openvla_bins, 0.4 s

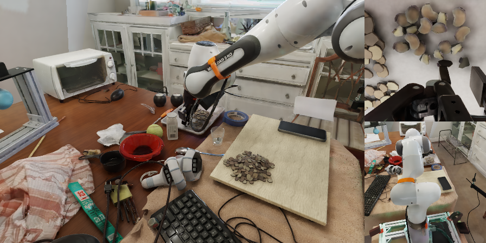R 17 -4 932, -17 74 65, -58 45 -68, 27. Camera 501, 0 -86 -51

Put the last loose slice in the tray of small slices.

129 128 128 128 128 128 79
